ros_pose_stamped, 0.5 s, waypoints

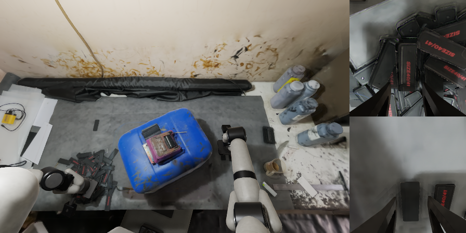R 489 -245 19, -1 0 -100, 33 -94 -1, 38. L 118 299 35, -6 2 -100, -1 100 2, 37. Base. Camera 234 -67 822, 40 14 -90, 33 -94 0
right_pose: {position: {x: 0.4889, y: -0.2450, z: 0.0193}, orientation: {x: -0.986, y: -0.166, z: 0.002, w: 0.003}}
right_gripper: {position: 0.0377}
left_pose: {position: {x: 0.1181, y: 0.2993, z: 0.0354}, orientation: {x: 0.004, y: -0.999, z: -0.011, w: 0.031}}
left_gripper: {position: 0.0374}
base: {forward: 0.0000, left: 0.0000, turn_left: 0.000}

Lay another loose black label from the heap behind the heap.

right_pose: {position: {x: 0.4889, y: -0.2449, z: 0.0193}, orientation: {x: -0.986, y: -0.166, z: 0.003, w: 0.002}}
right_gripper: {position: 0.0379}
left_pose: {position: {x: 0.1161, y: 0.3019, z: 0.0256}, orientation: {x: 0.003, y: -0.999, z: -0.014, w: 0.032}}
left_gripper: {position: 0.0381}
base: {forward: 0.0000, left: 0.0000, turn_left: -0.001}
